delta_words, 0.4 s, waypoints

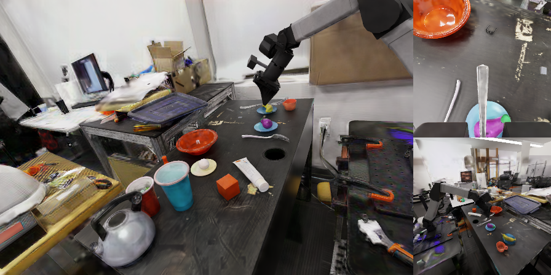R 172 309 769, -59 79 18, 23 -4 97, 5. Camera 439, -11 47 88, 97 22 0

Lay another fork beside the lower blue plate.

R right 24 down 60 away 95 cw 19 close 5
